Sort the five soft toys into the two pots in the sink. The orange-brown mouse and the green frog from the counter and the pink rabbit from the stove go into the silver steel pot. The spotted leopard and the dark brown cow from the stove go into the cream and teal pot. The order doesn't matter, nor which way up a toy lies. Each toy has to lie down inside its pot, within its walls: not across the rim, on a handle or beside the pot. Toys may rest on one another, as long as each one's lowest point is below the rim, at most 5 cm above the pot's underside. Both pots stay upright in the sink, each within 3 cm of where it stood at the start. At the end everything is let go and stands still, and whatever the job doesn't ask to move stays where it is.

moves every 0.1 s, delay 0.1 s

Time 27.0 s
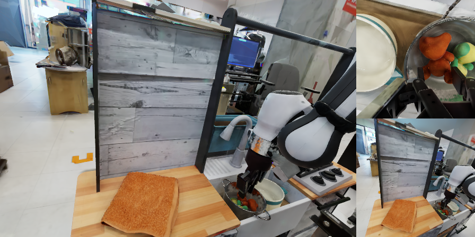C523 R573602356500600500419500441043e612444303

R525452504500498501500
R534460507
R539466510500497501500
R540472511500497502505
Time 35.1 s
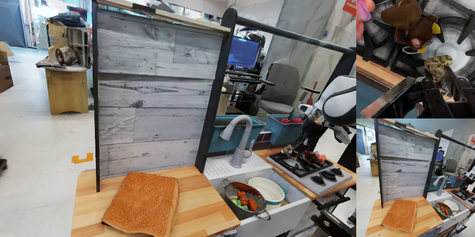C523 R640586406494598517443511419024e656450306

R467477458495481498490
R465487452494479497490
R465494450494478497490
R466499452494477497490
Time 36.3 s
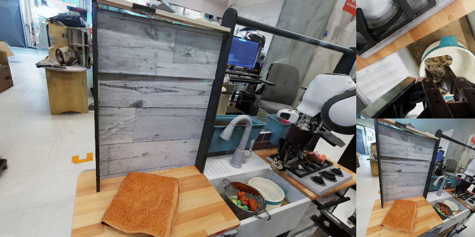C523 R611589378497600504494504400023e647440305

R474522468497478497490
R479530474497479498490
R482537479497480499490
R489540487498485500490
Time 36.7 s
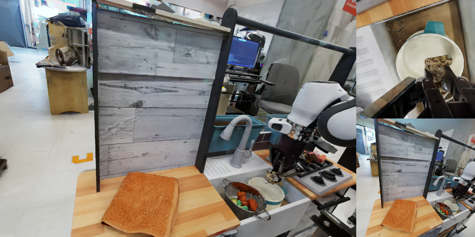C523 R604596369500600501514501401023e642442306

R494539496499490500490
R497534501500494501490
R497523504500495501490
R496518505501496501490
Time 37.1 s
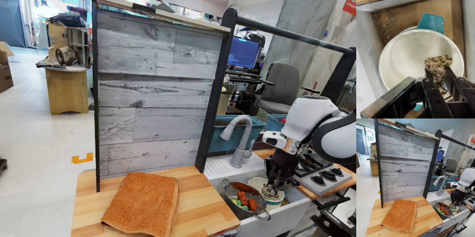C523 R602607365501600499521499402023e639450308

R496515505501496501490
R496514504501496501490
R496513502500496501490
R496513502500497501490
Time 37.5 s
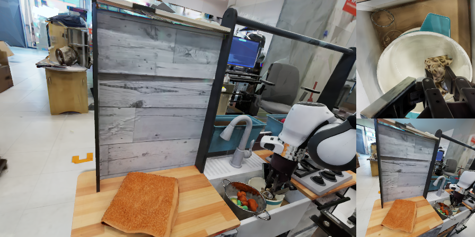C523 R602611366501600499522499402023e639455309

R496512502500497501490
R496511502500497501490
R496511502500497501490
R496508502500497501516
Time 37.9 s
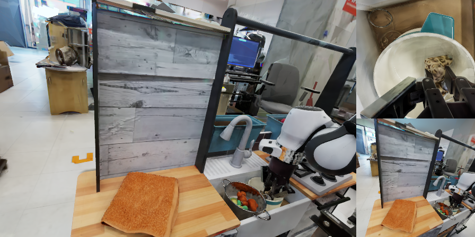C523 R602614366502600499521499402023e638458309

R496505502500497501516
R497502502500496501516
R497500502500496501509
R497500501500497501500
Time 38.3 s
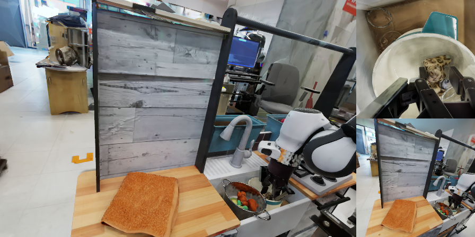C523 R602616366502600499522499403039e638459309

R497500500
R497500499
R497500499
R498500499
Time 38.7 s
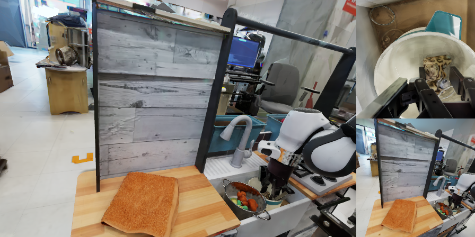C523 R602616367501600499524499403039e638459309

hold
hold
hold
hold
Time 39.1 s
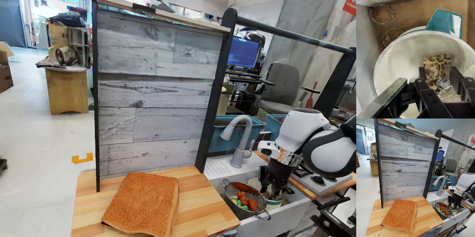C523 R602616367501600499524499403039e638459309

hold
hold
R499487500
R499474500
R501460500
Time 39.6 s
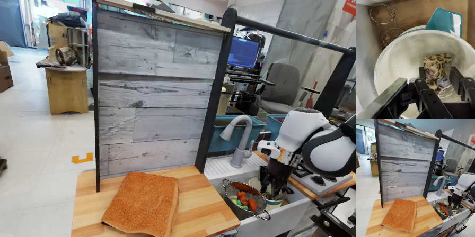C523 R601615367500600499524499403039e638459309

R504449497
R510443495
R517442494498502499500
R525445495497503498500
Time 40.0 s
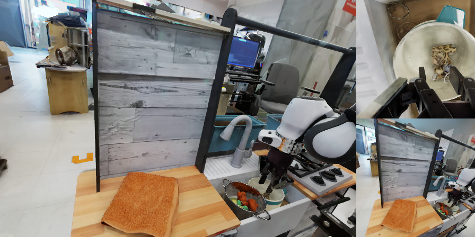C523 R600603371499600502523502403039e640450308

R531449497497504498500
R536455500496504498507
R539460503496504498507
R541465505496504498509
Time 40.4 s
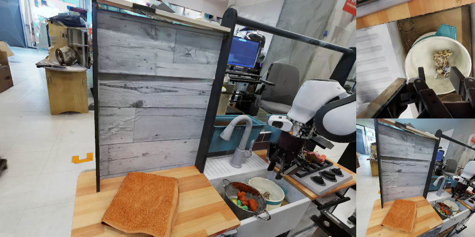C523 R608591375499600502519502402047e645441306

R542469507497504498500
R542473508497504498506
R542476510497504498500
R542479513497504498506
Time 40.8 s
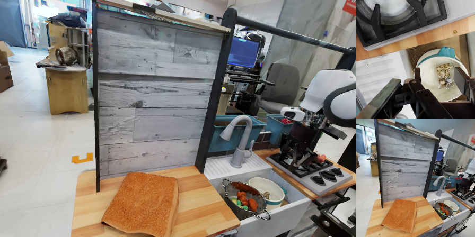C523 R618585380499600502515502401052e650438304

R542480516497504499500
R542482518497504499506
R542484519497504499500
R542486519497504499506
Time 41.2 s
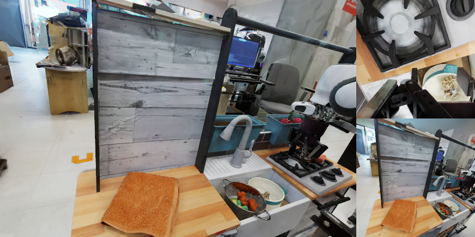C523 R629580386499600502510502401059e655437302

R541488520497504499500
R540491521497504499507
R540493522498505500500
R538494521498505500506
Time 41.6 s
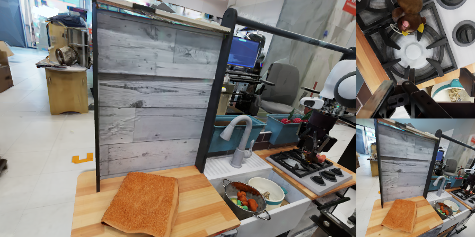C523 R641576393500600501506501400066e659437302

R534495518497504500500
R529496515497503500500
R519498510497502500500
R516498508497502500500
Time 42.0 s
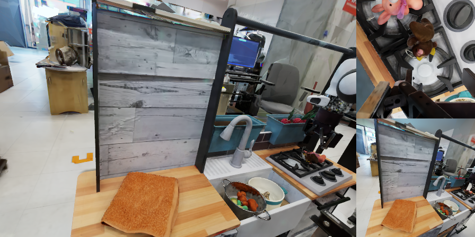C523 R651574399501600502502502400071e661440302

R514498506497502500500
R515498505
R515498504
R515498503
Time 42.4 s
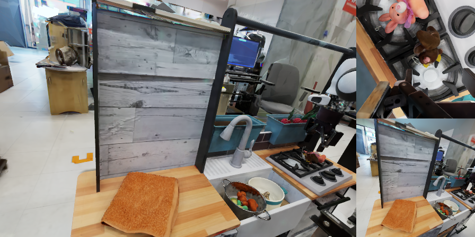C523 R654574401501600501501501400071e662443302

R514498503
R513497503
R512497503
R510498501
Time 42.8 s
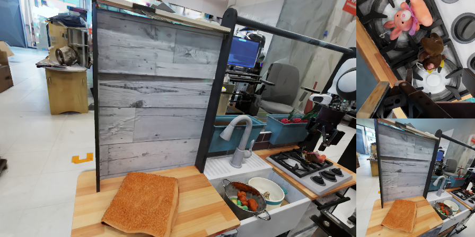C523 R657573403501600501501501400071e662444302

R508499499
R506499497
R505499497
R505498498
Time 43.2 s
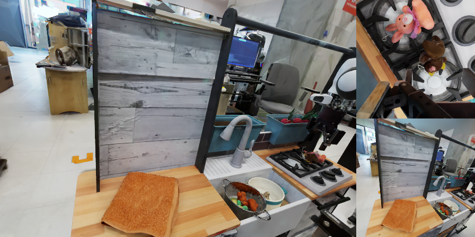C523 R658573404501600500501500400071e663445303

R504499499
R502499499
hold
hold
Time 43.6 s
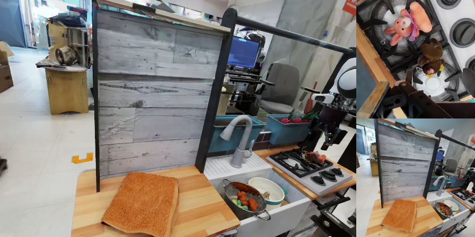C523 R659573403500600499500499400071e663446302

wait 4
R501511499500501500500
R502521498
R502530498
R503533501
R504531504502502499500
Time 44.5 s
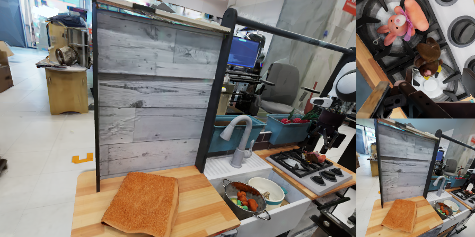C523 R658578401499600497500497400071e664448303

R504522507503501498500
R504518509504500498500
R503514509504500497500
R503513509503500497500
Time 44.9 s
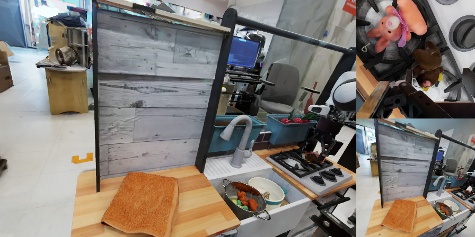C523 R659584400498600496498496400071e664453304

R503513509503500497500
R503513509503500497500
R503513508503500497500
R504512508503500497500
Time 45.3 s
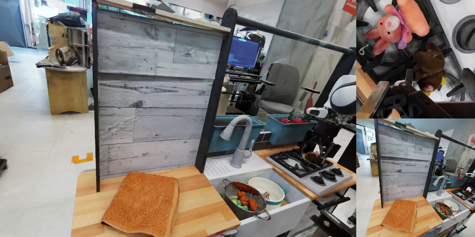C523 R658588400498600496498496400071e663456304

R504510508503500497500
R504507508503500498460
R503504508504499498460
R503503508504499498460
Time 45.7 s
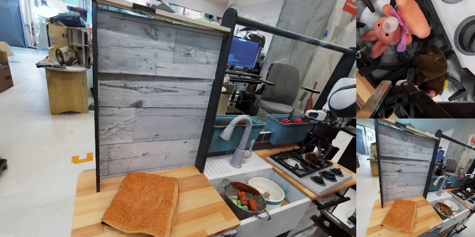C523 R659590401498600496498496400063e663458305

R503502508503499497460
R503502506503499497460
R503502505502500498461
R501502503502500498467
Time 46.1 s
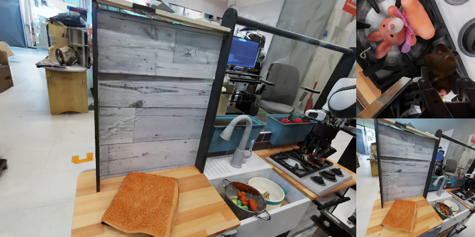C523 R659590402499600499499499400032e663458305

R501502502501501499467
R501501501500501499467
hold
hold
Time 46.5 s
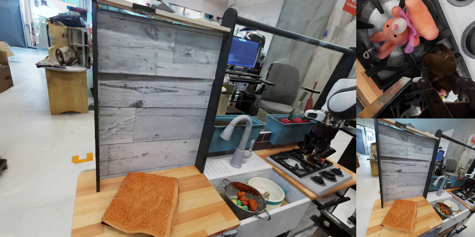C523 R659590403500600499500499400032e662458305

hold
hold
hold
hold
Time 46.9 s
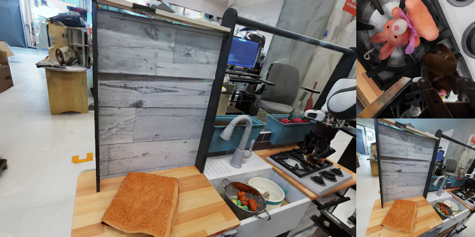C523 R659590403500600500499500400032e662458305

hold
hold
hold
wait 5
R498487498
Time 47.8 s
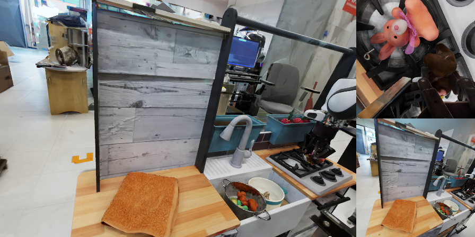C523 R659590403501600499498499400032e662458305

R497475497
R485469492500502501490
R474465484500505501490
R462470476499507501490
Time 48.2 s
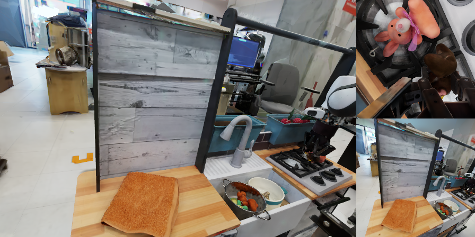C523 R657586404501600500496500400032e661455305

R456476470499508501490
R454483468500509501490
R455488468501509501490
R458492467501510500490
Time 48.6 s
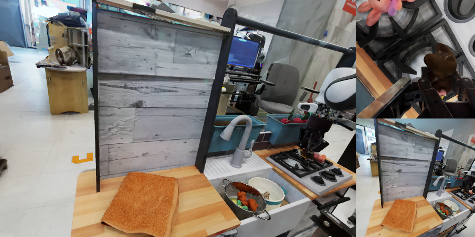C523 R645583399500600498489498401032e658448305

R461493468502510500490
R461494468502510500490
R462494469502510500490
R462495469502510500490
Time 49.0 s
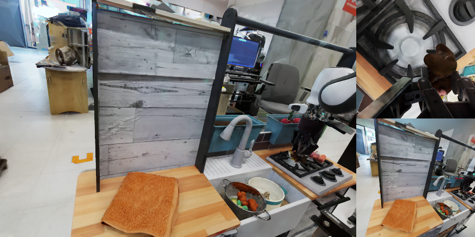C523 R632584392500600498479498402032e652443305

R462495470502510500490
R462497471502510500490
R463499471501510500490
R464502472501510500490
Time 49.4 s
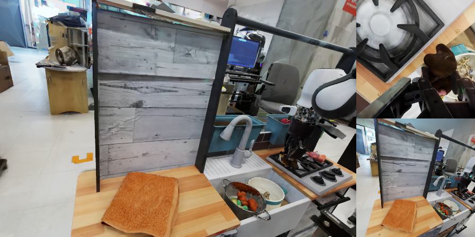C523 R619586385500600498469498405032e646441306

R464505472502511501490
R466510474502511501490
R467514475502511501490
R472521478501511501490
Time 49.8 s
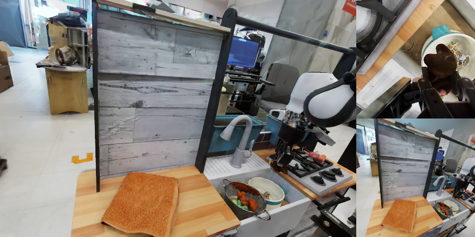C523 R607590379501600498460499408032e638441306

R474528481501511502490
R482534486501509502490
R489535492502507503490
R494532498502506503490
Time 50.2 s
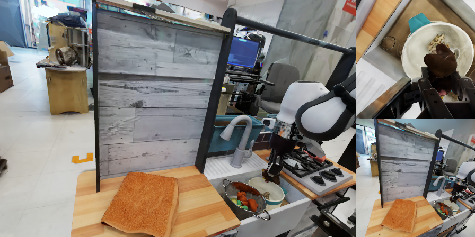C523 R600598373502600497453499412032e632445307

R497521502502505503490
R498517504502503503490
R497513505502502502490
R497512505502502502490
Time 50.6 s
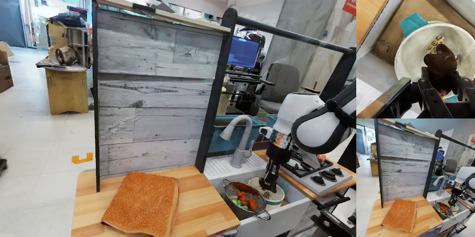C523 R600606372502600498450499413032e630451308

R496512504502502502490
R496511503502502503490
R497511502502502503490
R498510502502502503490
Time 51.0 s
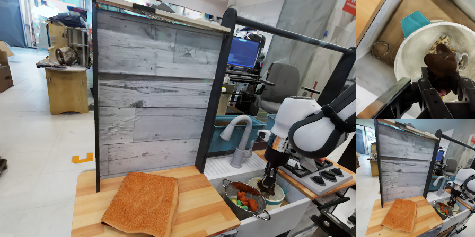C523 R600609372502600498450499413032e630454309

R498510502502502502490
R497507502501502502516
R497504502501502502516
R497502501501502502516
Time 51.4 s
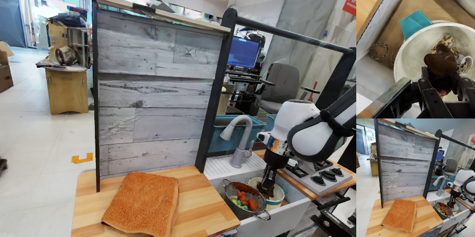C523 R600612372502600498450499413036e630456309

R497501501501502502509
R498500501501502502500
R498500501501502502500
hold
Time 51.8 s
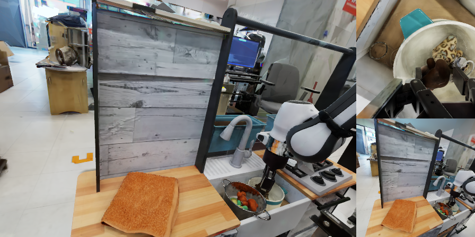C523 R599612373502600498449499414048e629457309

hold
hold
R500499498
R500499498
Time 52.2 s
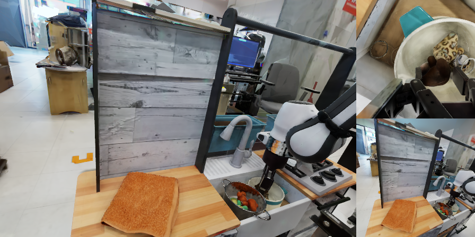C523 R599612373501600499448500415048e629457309

R500499497
R500499497
R500499497
R501498498
R501498499
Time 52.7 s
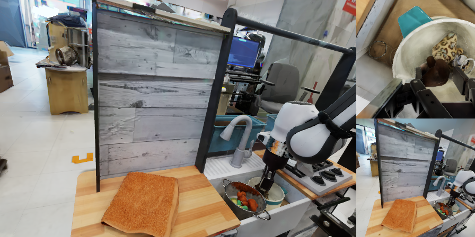C523 R599612373500600499448499415048e629457309

R501498500
R501498500
R501498500
R501498500
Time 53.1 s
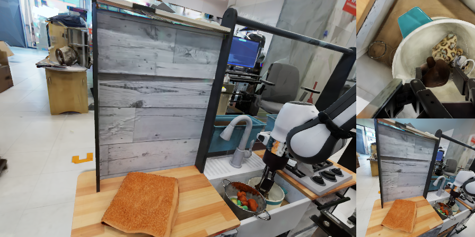C523 R599612373500600499448500414048e629457309

R500498500
R500498500
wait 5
R500487499
R500475500
R502462501
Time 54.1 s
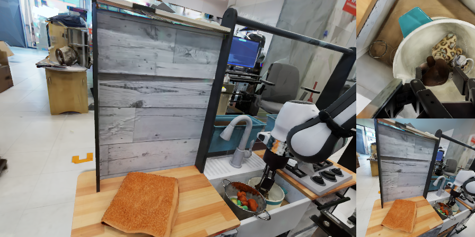C523 R599611373500600499449500414048e629455309

R505454501
R512453501500502501500
R518455501499503501500
R526461503499504501500
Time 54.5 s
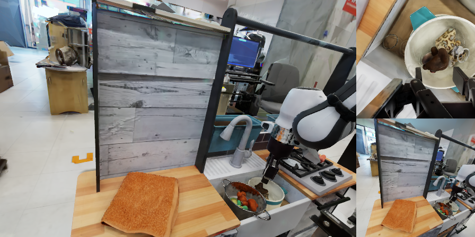C523 R601598376500600502447502415048e631445307

R530466506499503501500
R533472509499503502505
R534476510499503502505
R535480512499503502506
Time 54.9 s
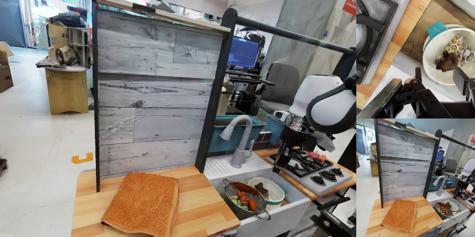C523 R610589379499600504445503417051e636439305

R535483513499504501500
R535485515499504501500
R535487516499503502500
R535489519499503502500
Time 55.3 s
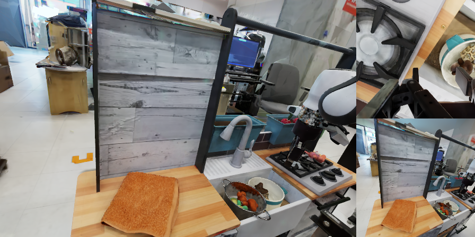C523 R622584383499600505441503419055e643436304

R537490522500503502500
R537492524500503502507
R537493525500503502507
R537495525500504502507
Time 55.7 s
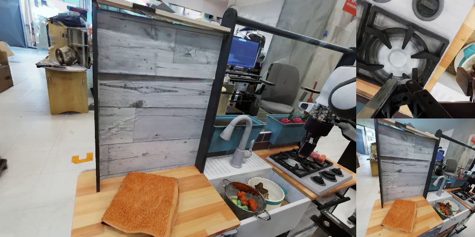C523 R634581388498600506439504421060e650435303

R536496526500504502500
R536498527500504502500
R536500528500503502500
R537501529501503502500
